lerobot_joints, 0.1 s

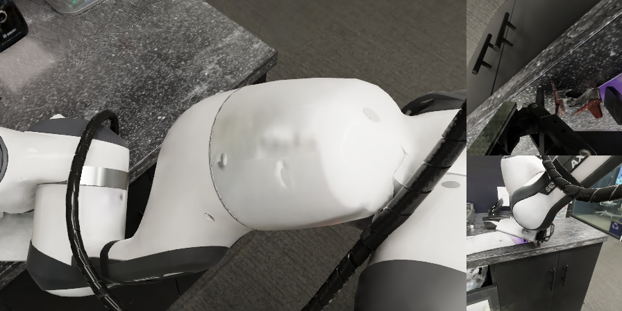R joints 16 59 5 -70 -37 138 87, 778 225 14, 32 -23 -92, 67 74 5, 66. Camera 296 317 777, 38 -37 -85, -69 -73 0
{"j1.pos": 16.4, "j2.pos": 59.0, "j3.pos": 5.4, "j4.pos": -70.0, "j5.pos": -37.1, "j6.pos": 137.7, "j7.pos": 87.2, "grip.pos": 75}

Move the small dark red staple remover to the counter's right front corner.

{"j1.pos": 16.4, "j2.pos": 58.9, "j3.pos": 5.4, "j4.pos": -70.2, "j5.pos": -37.1, "j6.pos": 137.7, "j7.pos": 87.2, "grip.pos": 28}
